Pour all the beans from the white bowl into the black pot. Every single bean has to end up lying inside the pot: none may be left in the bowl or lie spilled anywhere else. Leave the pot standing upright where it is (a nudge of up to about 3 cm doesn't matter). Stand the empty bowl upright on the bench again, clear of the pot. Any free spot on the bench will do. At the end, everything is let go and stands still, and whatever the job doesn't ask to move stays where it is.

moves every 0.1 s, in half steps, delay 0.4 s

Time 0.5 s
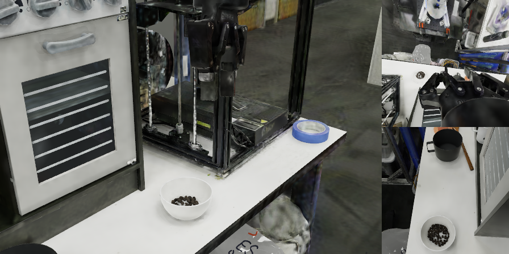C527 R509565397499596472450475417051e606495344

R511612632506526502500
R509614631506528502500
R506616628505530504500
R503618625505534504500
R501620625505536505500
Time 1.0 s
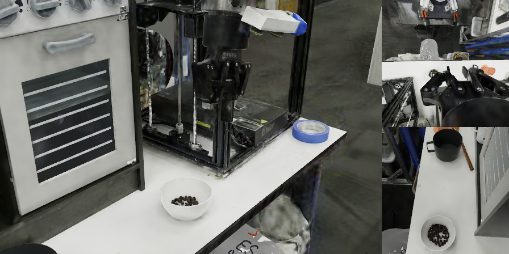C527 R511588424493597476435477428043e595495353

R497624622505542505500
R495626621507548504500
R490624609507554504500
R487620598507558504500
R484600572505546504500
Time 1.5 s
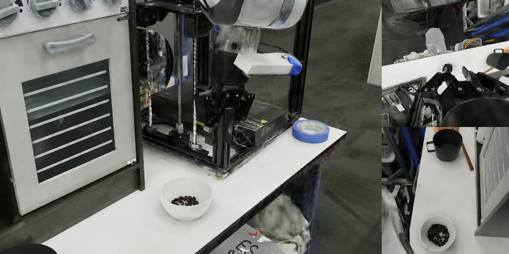C527 R513611446486598483421479443043e583498365

R484582551504530501500
R485546533502518501500
R486518521501510502500
R486500515501506502500
R487492511
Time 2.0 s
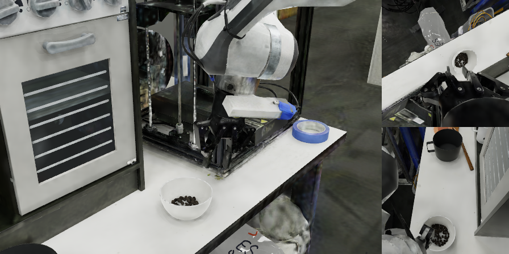C527 R512631459481598492409479465043e573504375

R489492509
R490494507
R492496506
R494496507
R496498505
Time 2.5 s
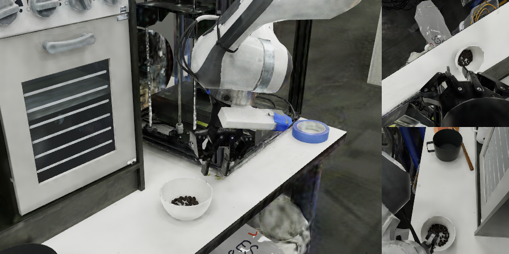C527 R512636462481598493407479469043e569507378

R496498505
R498498506
R499498504
R499500504
hold
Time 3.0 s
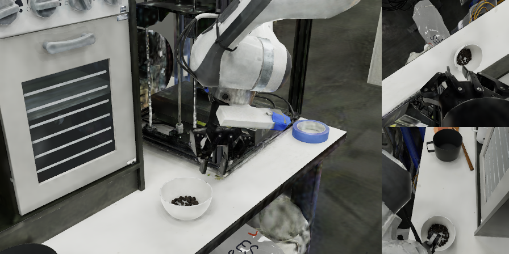C527 R511636462480598494407479471043e569507378

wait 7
R498502491500490500500
R498504479500482500500
R491536473500478500500
R482566466500474500500
R476580466500478500500
R473586470500482500500
R500500500500500500500
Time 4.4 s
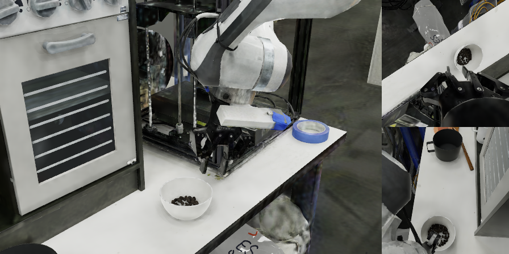C527 R511636462480598493407479470043e569507378

R500500500
R503478503
R503476503
R503476503
R504476501
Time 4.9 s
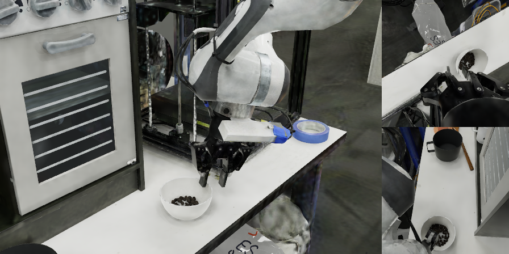C527 R511643460479598492409478465043e567508380

R502478499
R502478499
R502478499
R505470497
R505460497
R506436493
R507412490
R499376473499494498500
R491348456499490498500
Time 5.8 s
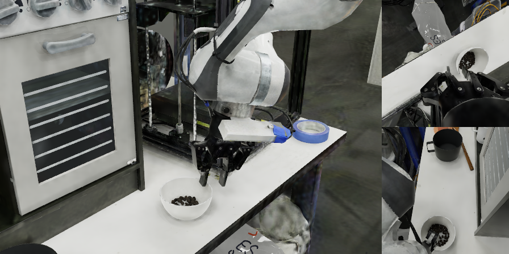C527 R511642461479598493409478466043e568508379

R471340432506480493500
R454342412511470489500
R500500500500500500500
R500500500500500500500
R517530515496508501500
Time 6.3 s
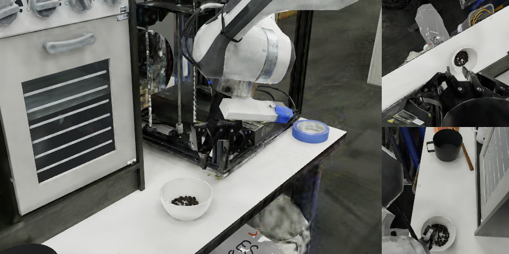C527 R511628459480598492409478465043e572504376

R524530511
R519518505
R519514505
R519512505
R519512505
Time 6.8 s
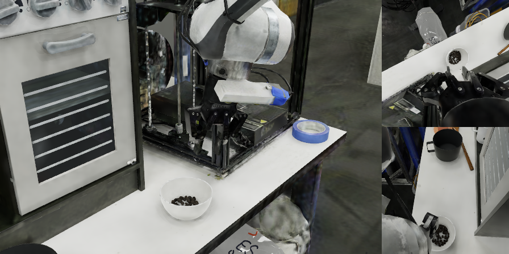C527 R507621458480598493410478462043e576502372

R525512499498510499500
R529514492498520499500
R536518481498536499500
R546522469496552499500
R549530460496562499500
R545530448496564501500
R536536444496562501500
R531542442495560503500
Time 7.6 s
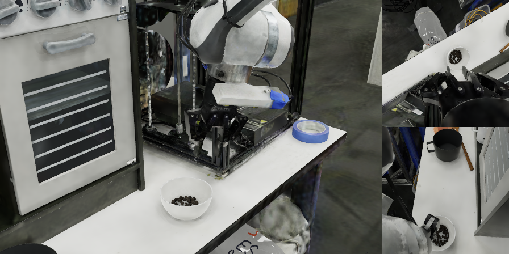C527 R508623459479598495407479469043e575502372

R527546449495544503500
R524546457496528501500
R522534465496516501500
R520522472496512499500
R517514476496508499500
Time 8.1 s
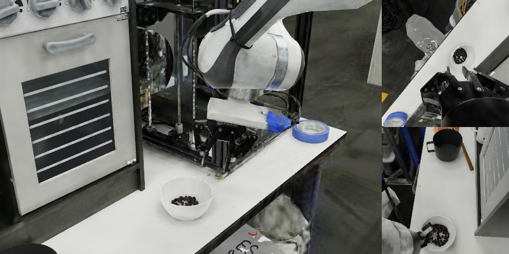C527 R512630456478598502402478505043e576501370

R515510475496508499500
R515510475496506499500
R515510475496506499500
R514506479
R511502484
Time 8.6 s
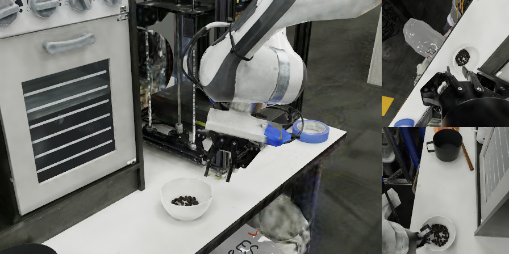C527 R513633454478598503403478509043e575502370

R507496490
R504492495
R503490497
R501492498
hold
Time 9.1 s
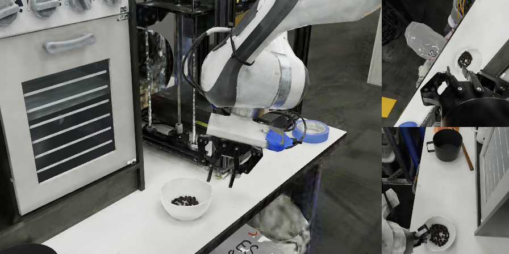C527 R514636452479598502403479512043e575501370

hold
hold
hold
hold
hold
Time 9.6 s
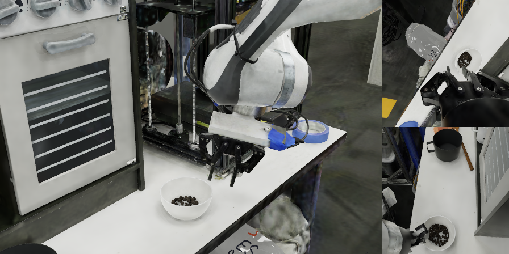C527 R515634451478598502403478512043e576501369

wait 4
R489516501
R477530500
R468558502502498499500
R463580506
R467582514
R474576520
R481554524
R485536525
R487518523503498503460
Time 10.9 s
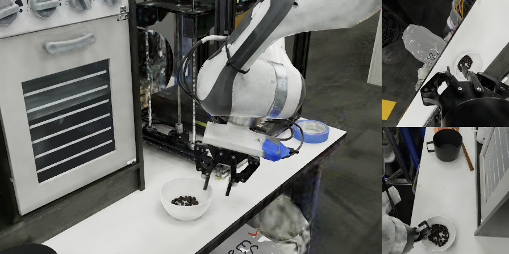C527 R511642448479598501403479513043e572503371

R490508522503498503460
R492504521503498503460
R495504519503496503469
R495504517503496503478
R498506516501498502488
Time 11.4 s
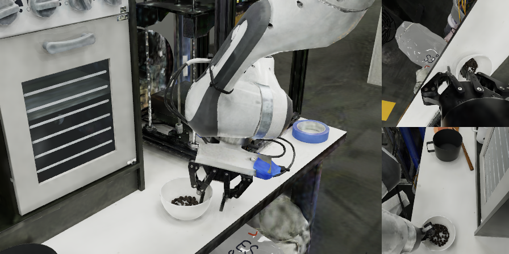C527 R509649449480598501403480513031e566507375

R501508511500498500494
R500508508500498500495
R500508506501498498495
R501506504
R501506502
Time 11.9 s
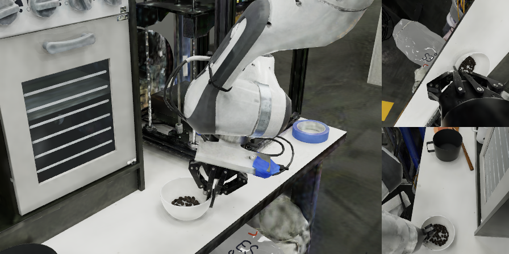C527 R509648450478598502403478512005e566507375

R502506501
R502506501
R502506501
R502506499
R502506499
R502506499
R502506499
R502506499
R502506499
R502506499
R502506499
R502506499
R502506499
R502506499
R502506499
R502496499
R505486497
R504456493
R503426488
R487382473500494500495
R469340454498488501495
R444328433500474494495
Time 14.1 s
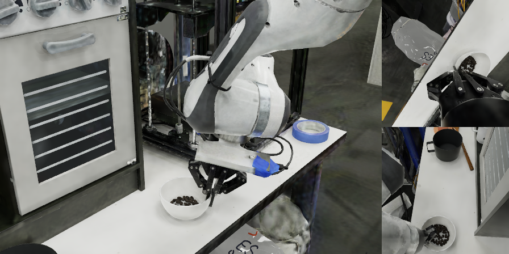C527 R508648452478598502403478511005e566507375

R431332419504462487495
R423362412508456477495
R420392414512454472495
R415420416517454467495
R412434422522456467495
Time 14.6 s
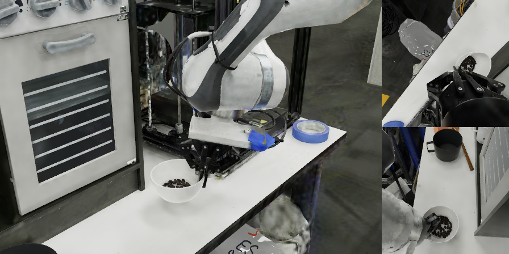C527 R503632449481598502402481499005e571503370

R404444426529458464495
R398450428532460465495
R389456428537464463495
R382460426541468464495
R382464430545478465495
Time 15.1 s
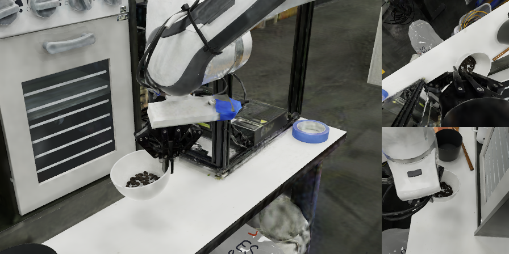C527 R484616432499600509407502463005e571501362

R385464437546484469495
R405466455540494476495
R425468471534500482495
R455468492524504490495
R476466506518506495495
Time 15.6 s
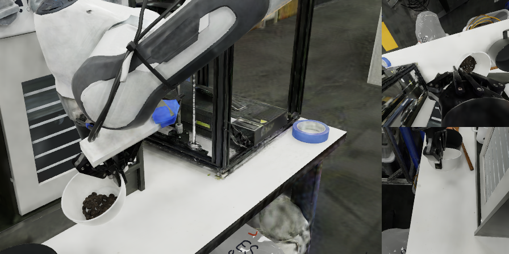C527 R463613416516593532423532445005e559505358

R490462512513506497495
R499460510512506501495
R502460507510506501495
R505462505510506501495
R504466501508504502495
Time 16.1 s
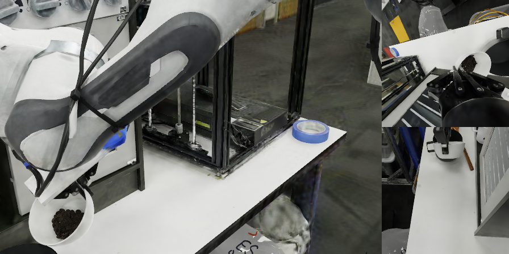C527 R454614411522588542427543447005e549512355

R505476497506502502495
R507484496
R509492498
R508498500
R508504500
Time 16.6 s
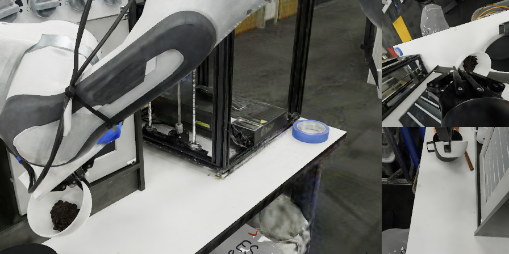C527 R453610412523586545426545450005e548512355

R506506500
R505506497
hold
hold
hold
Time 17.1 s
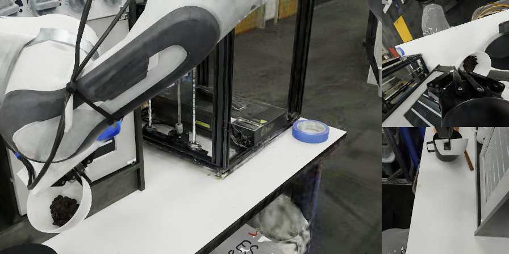C527 R454608412523586546426546451005e549511354

R496500501
R496500501
R496502501
R496502501
hold
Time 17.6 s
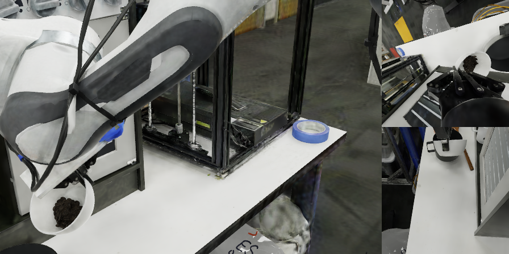C527 R455609412524586546426546451005e549511354

hold
hold
R496498499505498495495
R490494497510496493495
R479490486523492484495
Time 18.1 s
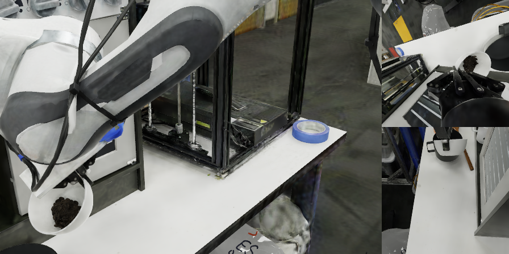C527 R454609412523586546426546451005e549511354

R471488477533490478495
R458488465543488471495
R447492458550488468495
R441494457554488469495
R440496456556488470495
R444496462555490474495
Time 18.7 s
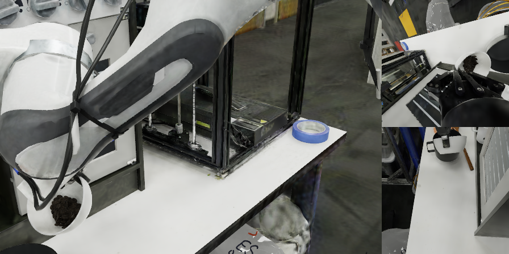C527 R452606409525577559433558452005e546513350

R449496465553490475495
R456494471548492478495
R463492477545494481495
R469490479542494485495
R470490479539496486495
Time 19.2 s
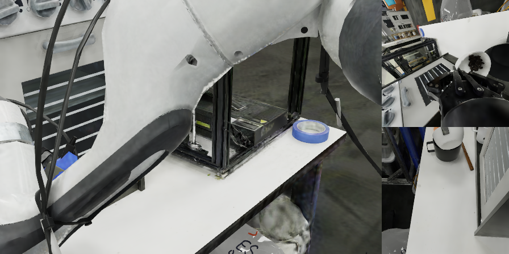C527 R445605400527549583450581468005e537523341

R475490477539496486495
R476492473539496488495
R479496471539494488495
R479498469539494488495
R483500470536496489495
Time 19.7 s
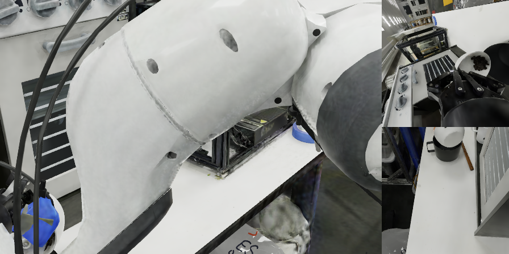C527 R440603396525527593460590484005e531531333

R485500473536496491495
R487500478529498493495
R490502483524500496495
R493502488517502499495
R494502492511504499495
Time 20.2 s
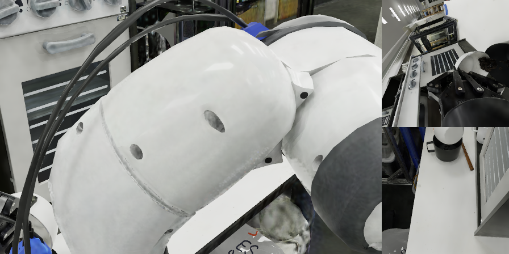C527 R437602390518503598467594503005e528539326

R497502497508504500495
R497502497506506500495
R499504498504506499495
R499506496504506499495
R497508495
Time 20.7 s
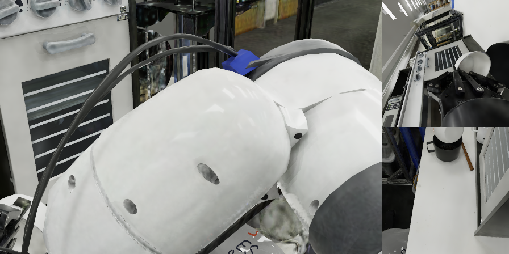C527 R436602389516495599469594510005e527543323

R499508498
R499506498
hold
hold
R503498503
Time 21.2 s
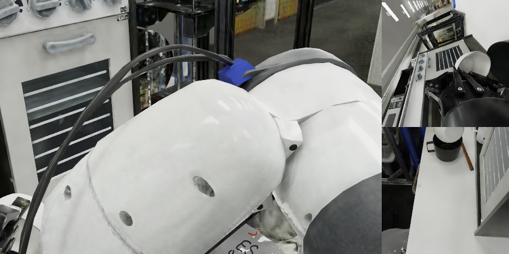C527 R436602388518492598468594513005e526545323

R505500504
R505500504
R504500501
hold
R510500509488502507495
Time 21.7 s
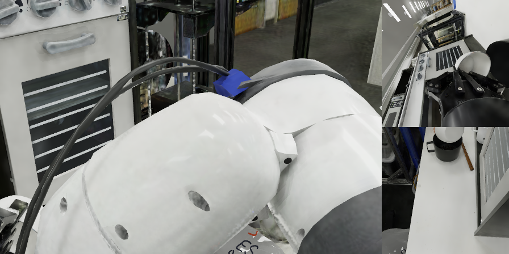C527 R435603388519492598469594514005e525547323

R519500516477504514495
R533502530457508528495
R543504541439510539495
R558508551427512546495
R570508555422514551495
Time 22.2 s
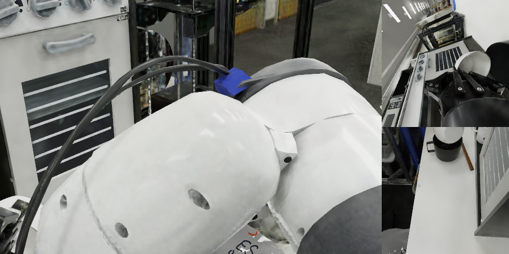C527 R437603389521495598469594512005e526544325

R581512552421516553495
R589518547423516553495
R594528543423516553495
R598534542423518553495
R601542540423518551495
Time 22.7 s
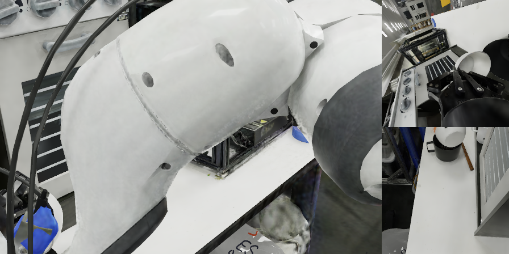C527 R441604398527534590450585483005e532530334

R603546539424518549495
R601556539426516550495
R601562539426516550495
R599578540426516548495
R598592544426518548495
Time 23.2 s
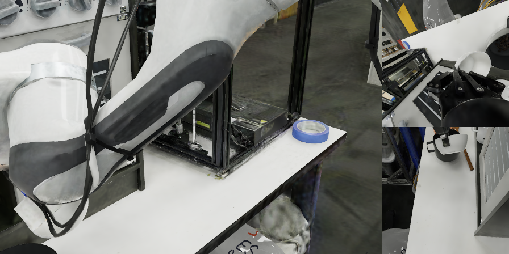C527 R454608411518579559424549458005e550510350

R588616541434516544495
R577636538441516540495
R554638523464510525495
R532636513484506514495
R513612499495502505495
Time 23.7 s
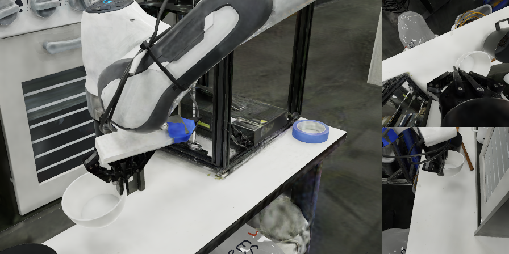C527 R471623424492599506410495456005e563504362

R501586490
R499556489
R500534494
R501518498
R502512501
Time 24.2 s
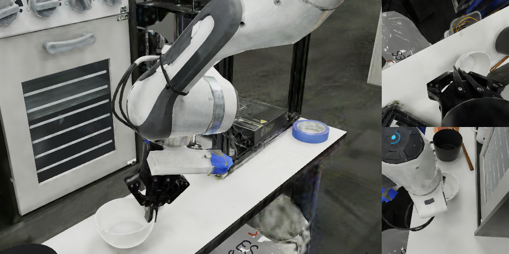C527 R479643428481598491410479462005e560508371

R502510501
R502510501
R502510501
R502510501
R502510499
